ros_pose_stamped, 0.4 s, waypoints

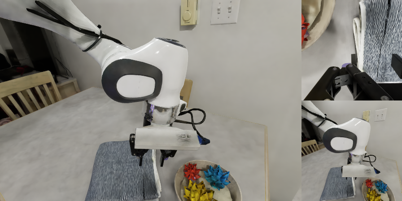R 523 -264 57, -12 17 -98, -58 78 21, 60. Camera 273 -465 429, 72 52 -45, 55 -83 -9
pose: {position: {x: 0.5227, y: -0.2639, z: 0.0575}, orientation: {x: 0.313, y: -0.944, z: -0.098, w: 0.032}}
gripper: {position: 0.0596}

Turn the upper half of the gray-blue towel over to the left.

pose: {position: {x: 0.5294, y: -0.2566, z: 0.0479}, orientation: {x: 0.323, y: -0.941, z: -0.098, w: 0.038}}
gripper: {position: 0.0592}
